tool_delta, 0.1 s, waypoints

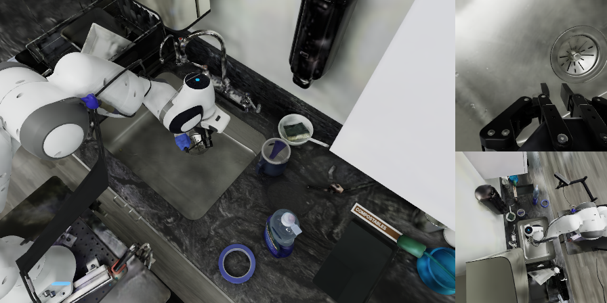R -98 1008 569, -1 100 -1, -25 0 97, 25. Camera 955, -2 88 47, 100 2 0

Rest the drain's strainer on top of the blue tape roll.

R511522523500500501499
